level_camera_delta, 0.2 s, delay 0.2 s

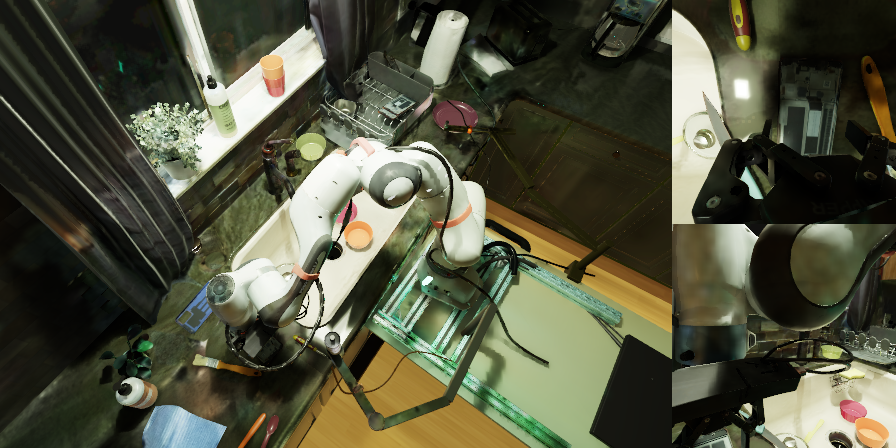R -238 1153 309, 7 100 -4, -62 1 -79, 88. Camera 1182, 0 85 52, 100 0 0

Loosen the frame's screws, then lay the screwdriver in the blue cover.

R548478498480494464458
